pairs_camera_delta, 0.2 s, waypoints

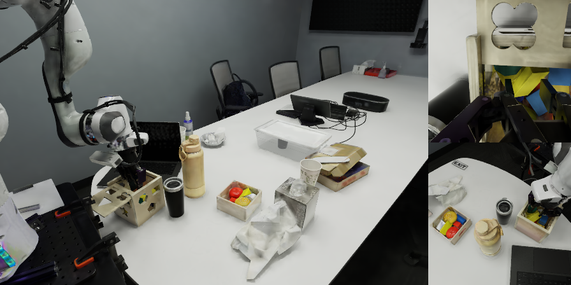R -285 170 927, 15 92 36, -81 -9 57, 37. Camera 675, -2 -89 -45

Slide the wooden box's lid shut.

position x=-3 y=-22 z=-7 rotation rx=+0.0 ry=+0.0 rz=-0.1 grip=+6
